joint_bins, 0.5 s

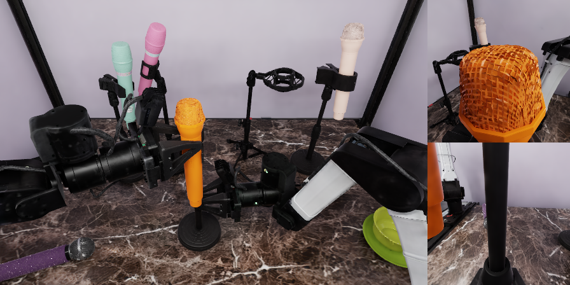R joints 47 123 52 69 -54 -2, 250 27 127, -12 99 -1, 99 12 0, 24. L joints -59 70 50 19 3 1, 208 30 336, 46 -89 -3, -89 -46 -2, 35. Camera -171 -21 648, 77 2 -64, 2 -100 -1

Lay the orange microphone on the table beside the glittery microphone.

128 132 125 122 130 126 0 128 125 142 119 128 127 0
